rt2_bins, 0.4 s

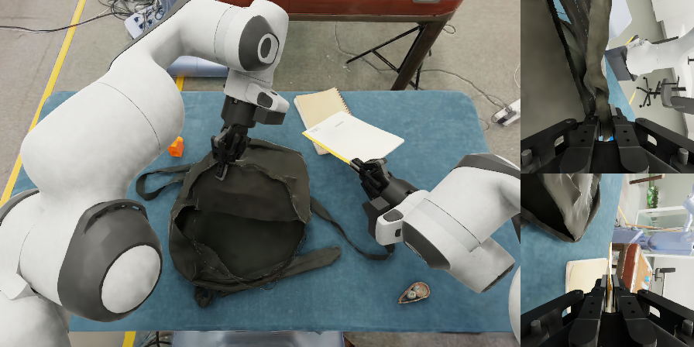R 517 -234 203, 78 43 -46, 42 19 89, 5. L 492 68 235, -73 30 -62, -48 42 77, 8. Camera 216 -19 861, 39 1 -92, 1 -100 -1

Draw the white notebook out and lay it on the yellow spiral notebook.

0 160 134 108 132 120 121 255 128 128 128 128 128 128 254
